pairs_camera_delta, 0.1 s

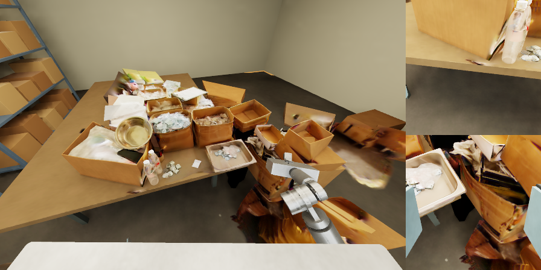R 359 122 640, 20 -9 98, 97 14 -19, 62. L -301 398 473, -42 -38 82, 90 -30 33, 82. Base. Camera 880, -1 -76 -65

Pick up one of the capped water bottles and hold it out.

R: position x=+0 y=+0 z=+0 grip=-2 | L: position x=+0 y=+0 z=+0 | base forward=+10 left=-1 turn_left=+0.0
